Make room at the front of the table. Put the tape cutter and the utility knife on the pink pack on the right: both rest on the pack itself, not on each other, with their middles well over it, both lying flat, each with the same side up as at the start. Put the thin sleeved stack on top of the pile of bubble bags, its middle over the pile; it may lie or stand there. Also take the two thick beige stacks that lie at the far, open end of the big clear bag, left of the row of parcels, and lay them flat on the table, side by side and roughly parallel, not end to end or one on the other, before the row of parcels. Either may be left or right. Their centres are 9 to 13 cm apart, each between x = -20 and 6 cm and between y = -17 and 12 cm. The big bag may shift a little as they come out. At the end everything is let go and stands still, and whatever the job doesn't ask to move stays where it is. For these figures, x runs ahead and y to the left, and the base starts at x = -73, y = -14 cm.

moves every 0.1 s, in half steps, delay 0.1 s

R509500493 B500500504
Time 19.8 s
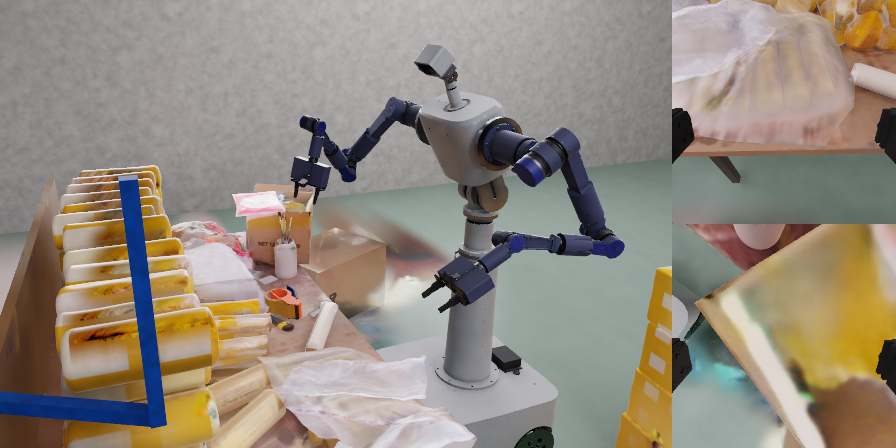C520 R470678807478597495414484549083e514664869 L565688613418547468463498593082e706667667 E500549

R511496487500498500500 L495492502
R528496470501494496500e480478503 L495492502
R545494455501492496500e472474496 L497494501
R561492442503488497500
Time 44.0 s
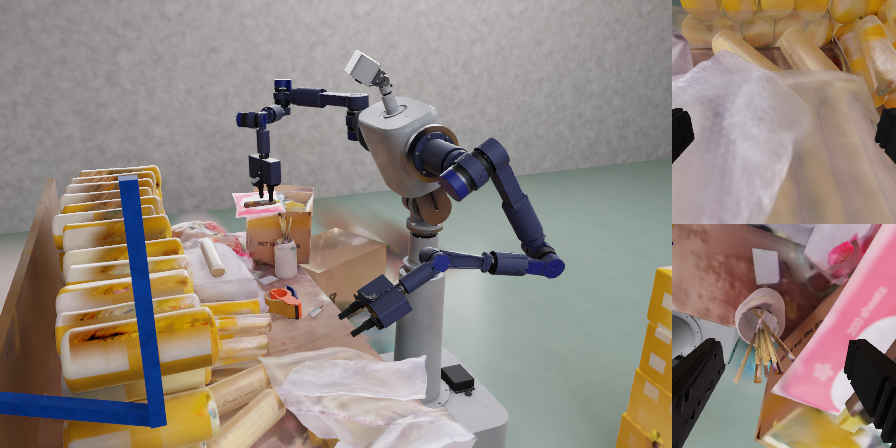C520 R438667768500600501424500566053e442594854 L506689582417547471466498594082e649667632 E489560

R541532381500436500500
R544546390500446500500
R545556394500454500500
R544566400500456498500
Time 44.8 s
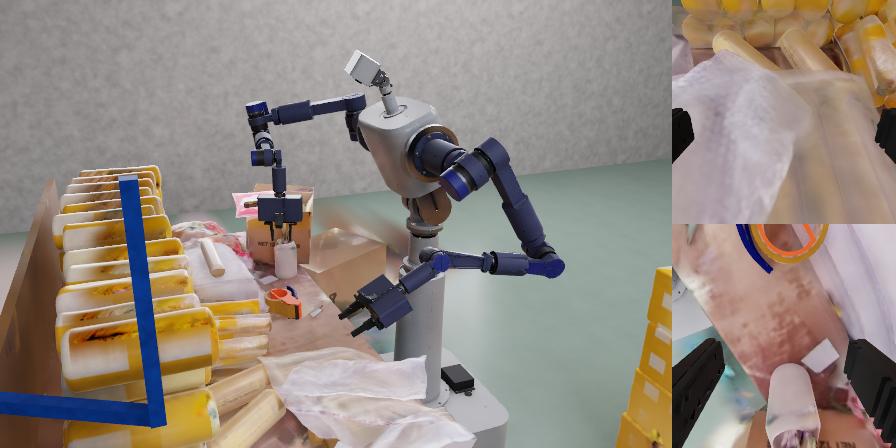C520 R455692723500600501400500497053e429611805 L506689582417547471466498594082e649667632 E489560

R542582412500458500500
R533580432500476500500
R524576453500492500500
R512554474
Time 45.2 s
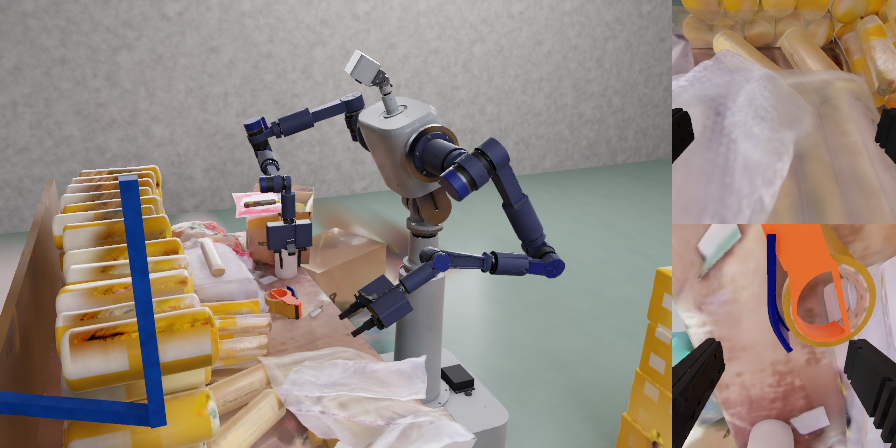C520 R462710708500600500403500477053e432620789 L507689582417547471466498594082e649667633 E489560

R508534489
R505516495
R500504500
hold
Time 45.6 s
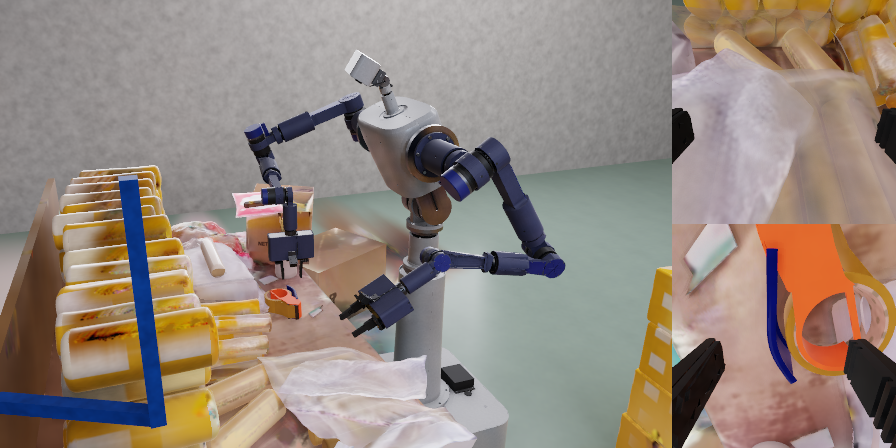C520 R463714706500600501403500477053e433625786 L507689581417547471466498594082e649667633 E489560

hold
R499514506
R498528512
R495552519502498498500
R492570525502496498500
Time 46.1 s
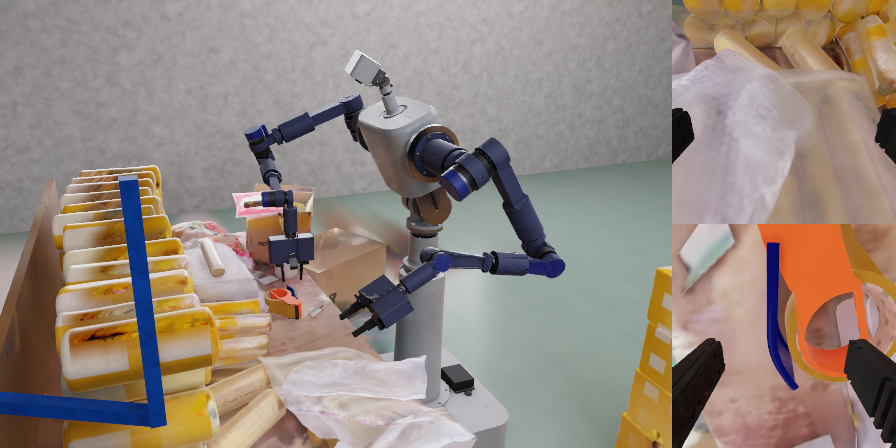C520 R463720708500600501403501475053e434627787 L507689581417547471466498594082e649667633 E489560

R495568517
R499560506
R502548502
R502538502
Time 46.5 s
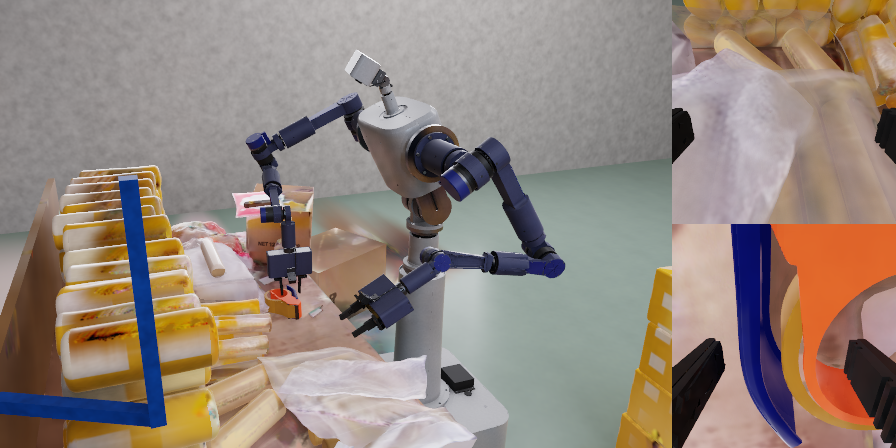C520 R461733711501600501403501475053e436633789 L507689581417547471466498594082e649667633 E489560

R500520500500500500460
R500504500500500500460
R500500500500500500460
R500500500500500500473
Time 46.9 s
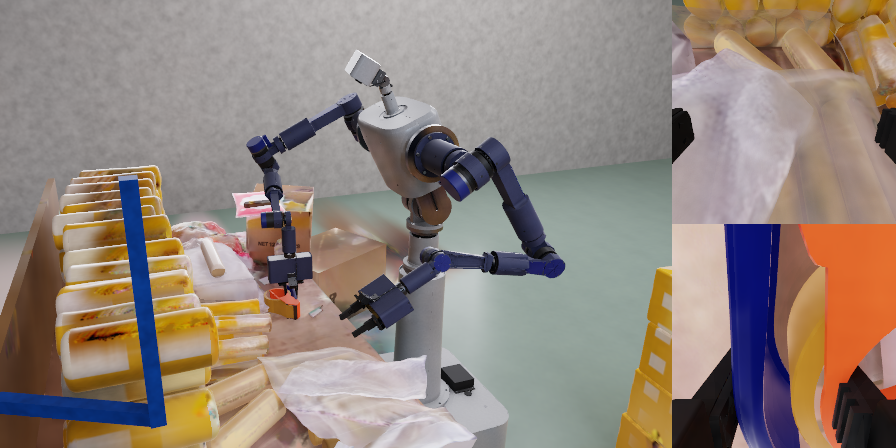C520 R462736711501600501403501475028e437635789 L507689581417547471466498594082e649667633 E489560

R500500500500500500473
R500500500500500500473
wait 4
R500486500
R502474502
R504444503
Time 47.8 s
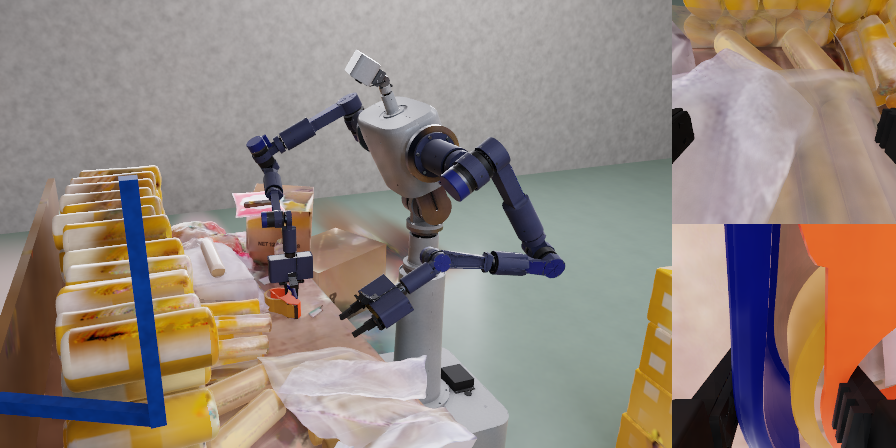C520 R462734711501600501403501474028e436632789 L507689581417547471466498594082e649667633 E489560

R504418503
R496394513500508502490
R492380527500516502490
R483382540500532500490
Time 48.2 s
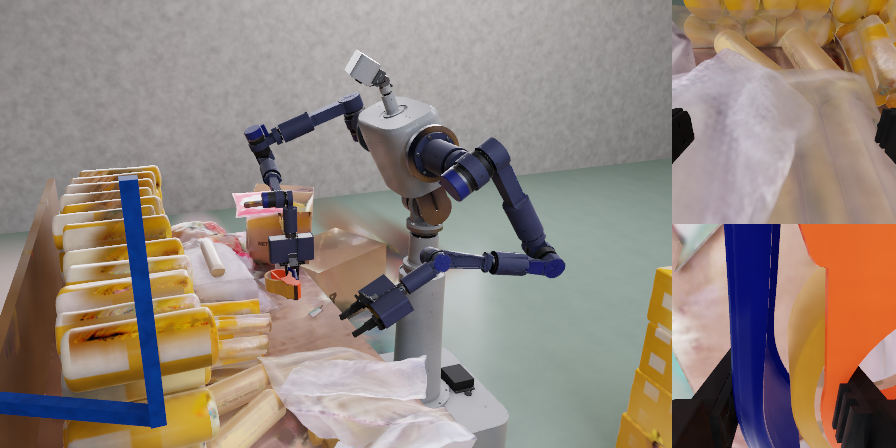C520 R462712714500600501402501480028e432622794 L507689581417547470466498594082e649667633 E489560

R475384551500546500490
R472388558500546502490
R469390562498546502490
R469392562498548500490
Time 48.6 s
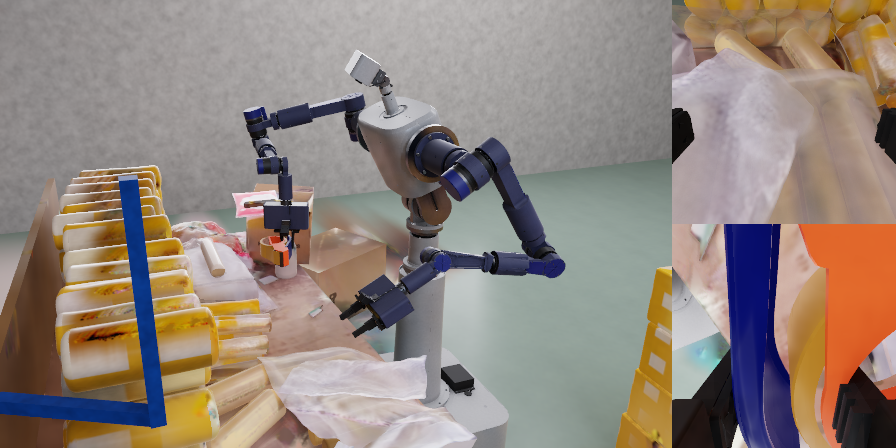C520 R457687726501600501401500517028e428609807 L507689581417547470466498594082e649667633 E489560

R471392562500548500490
R470398572500550502490
R466406582500552502490
R465428598500548500490
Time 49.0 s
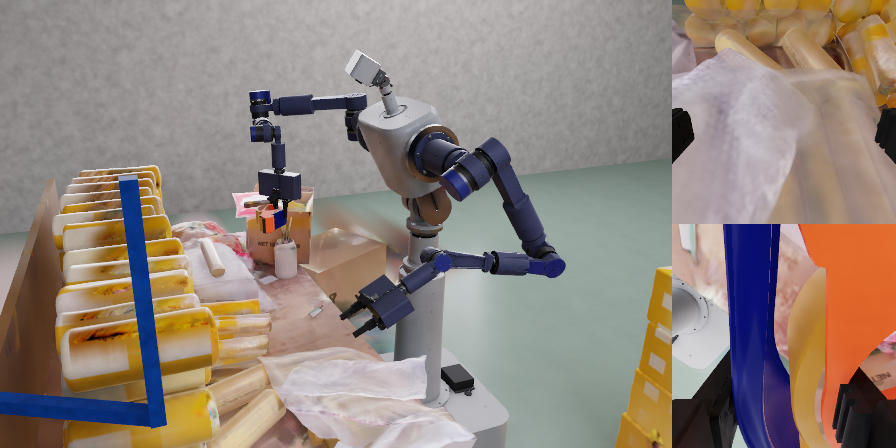C520 R451665741500600501415500553028e430597826 L507689581417547470465498594082e650667633 E489560

R463448609500544500490
R464472618500542500490
R465488624500538500490
R465496626500538502490
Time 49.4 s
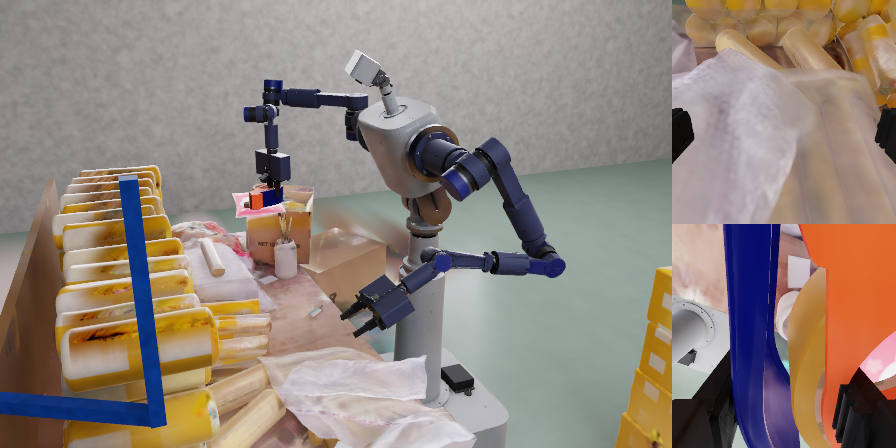C520 R443658766501600501436500577028e441591851 L508689581417547470465498594082e650667633 E489560

R466500626500538502490
R466500626500538500490
R466500626500538500490
R470502619500536500490
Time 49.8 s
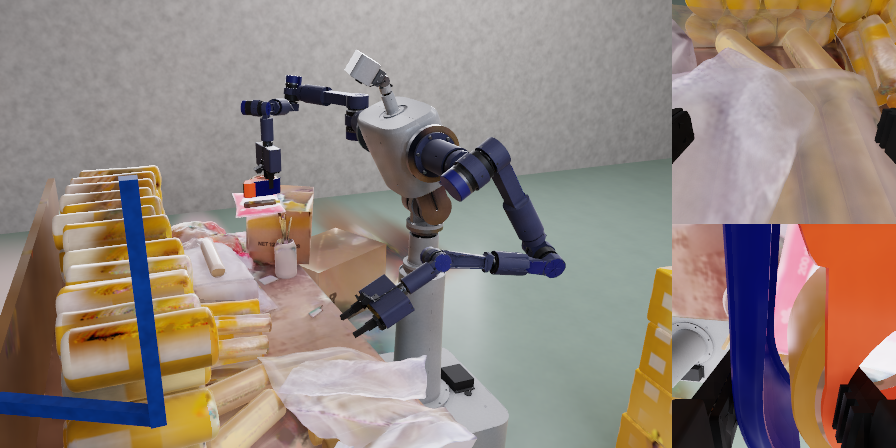C520 R436658793501600501460499592028e459590874 L508689581417547470465498594082e649667633 E489560

R471502611500534500490
R480518580498524500490
R487536551498516500490
R493546527500508500490
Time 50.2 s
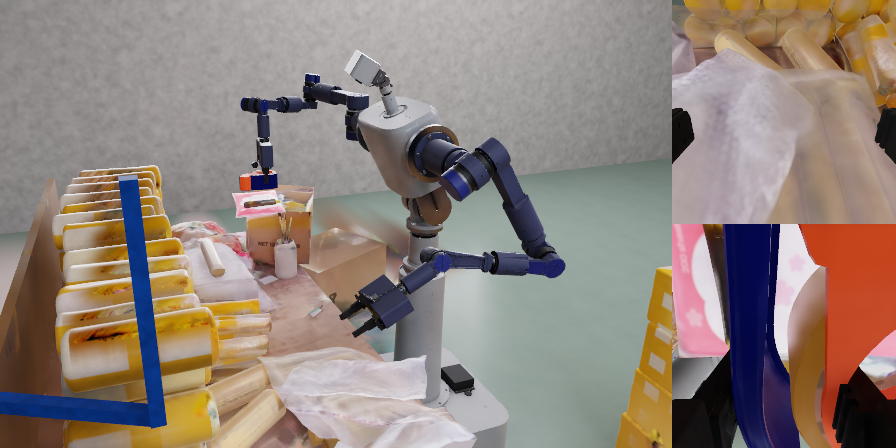C520 R432662811501600500479500598028e474590886 L507689582417547471466498594082e649667633 E489560

R498550512
R501542504
R502534502
R500518500500500500523
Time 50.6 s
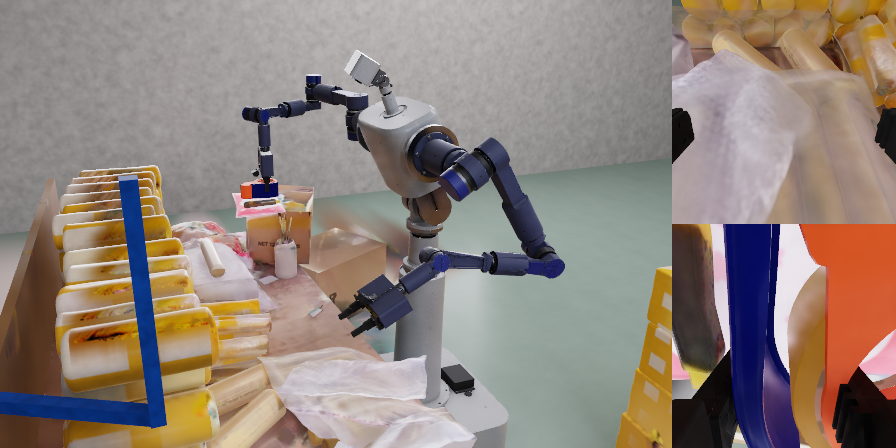C520 R432671813500600500480500598028e477591887 L506689582417547471466498594082e649667632 E489560

R502504500500500500523
R500498500500500500517
hold
hold
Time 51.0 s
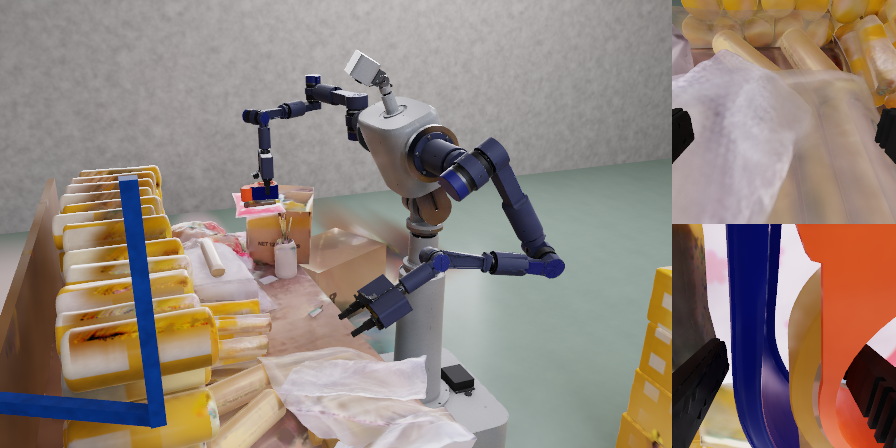C520 R432671813501600500480500598050e477591887 L506689582417547471466498594082e648668632 E489560

hold
R500486500 L489500494501498496500
R500470500 L478500488503498494500
R507434497 L450496474506496489500
R513404494 L427496462507494481500
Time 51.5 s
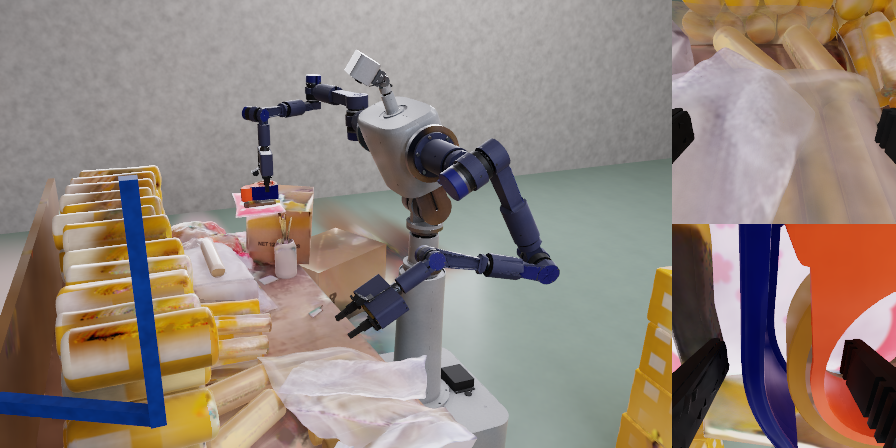C520 R432664813501600501479500598050e476590887 L502689578421553470463498593082e636675626 E489560

R525400486 L403488450509492479500
R536404482 L388486441512492476500
R529432487 L383482437511492473500
R518462491 L381482437511490473500
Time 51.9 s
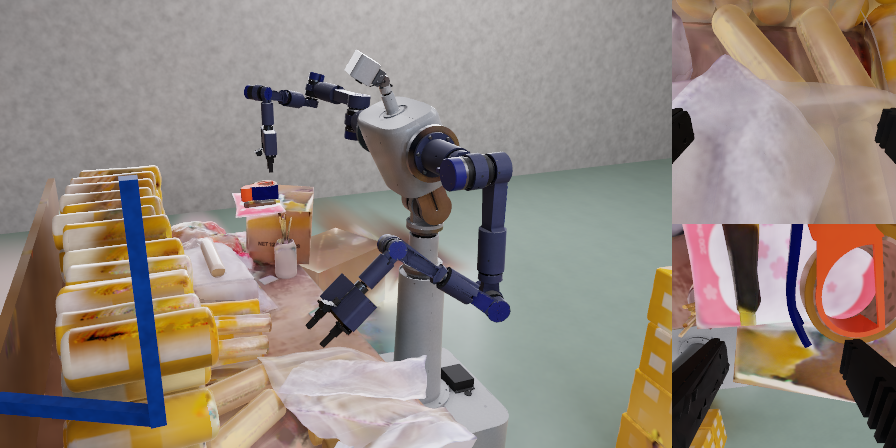C520 R438645810501600500479500598050e474588886 L481689567435571471457498590082e596688606 E489560

R509482495 L381482437511490473500
R502496500 L383482438513490474500
L400484447510492477500
L414484455507494481500
